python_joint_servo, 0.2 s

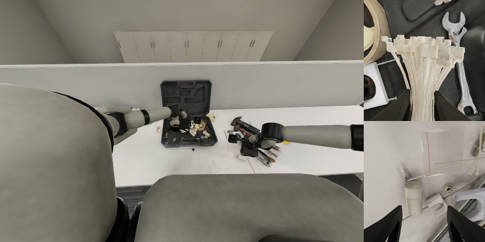R joints -54 75 -85 -119 24 48 -15, 354 -296 71, 17 -6 -98, 89 -41 17, 45. L joints -49 24 -65 -79 -4 22 -56, 525 11 54, -2 -33 -94, -97 22 -6, 22. Torso joints 643. Base. Camera 66 61 607, 71 -1 -71, -1 -100 0
right.servo_j([-0.936, 1.315, -1.476, -2.081, 0.418, 0.829, -0.261])
right.gripper.move(0.045)
left.servo_j([-0.848, 0.414, -1.140, -1.370, -0.075, 0.383, -0.976])
left.gripper.move(0.022)
torso.move(0.643)
base.move(0.000, 0.000, 0.000)

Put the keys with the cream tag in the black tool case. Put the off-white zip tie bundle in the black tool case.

right.servo_j([-0.927, 1.321, -1.483, -2.074, 0.403, 0.812, -0.257])
right.gripper.move(0.046)
left.servo_j([-0.842, 0.407, -1.138, -1.358, -0.081, 0.377, -0.974])
left.gripper.move(0.000)
base.move(0.000, 0.000, -0.001)
